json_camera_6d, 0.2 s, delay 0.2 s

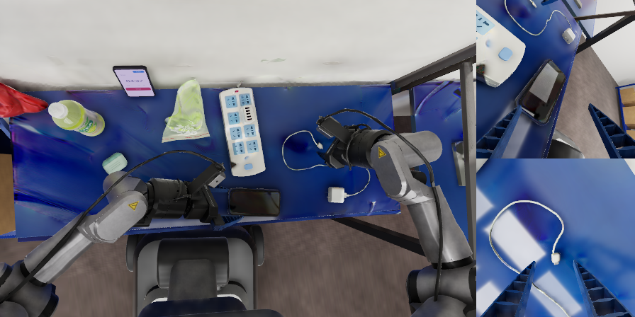R 249 -37 859, -30 -9 95, 57 -82 10, 51. L -18 119 790, 79 11 61, 42 63 -66, 94. Camera 870, 12 -3 -99
{"right": {"position": [0.249, -0.037, 0.859], "rotation": [-0.765, -0.571, -0.298, 0.570, -0.816, 0.100], "gripper": 0.051}, "left": {"position": [-0.018, 0.119, 0.790], "rotation": [0.452, -0.772, -0.447, 0.418, 0.626, -0.658], "gripper": 0.094}}

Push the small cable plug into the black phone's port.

{"right": {"position": [0.249, -0.037, 0.859], "rotation": [-0.765, -0.572, -0.296, 0.571, -0.815, 0.100], "gripper": 0.051}, "left": {"position": [0.004, 0.125, 0.825], "rotation": [0.755, -0.196, -0.626, 0.097, 0.977, -0.189], "gripper": 0.095}}
